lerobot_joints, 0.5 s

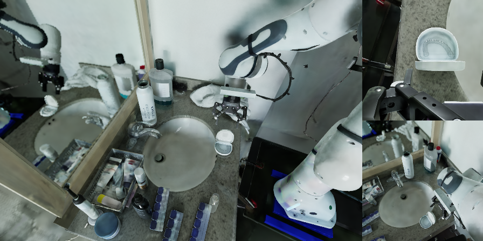R joints -19 0 -16 -141 24 111 27, 340 -120 84, -14 57 -81, 97 22 -1, 87. Camera 293 451 700, 30 -61 -73, -90 -44 0
{"j1.pos": -18.6, "j2.pos": -0.1, "j3.pos": -15.7, "j4.pos": -140.8, "j5.pos": 24.3, "j6.pos": 111.5, "j7.pos": 26.9, "grip.pos": 99}

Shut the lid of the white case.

{"j1.pos": -17.1, "j2.pos": 3.4, "j3.pos": -15.2, "j4.pos": -144.4, "j5.pos": 28.6, "j6.pos": 116.8, "j7.pos": 23.9, "grip.pos": 100}
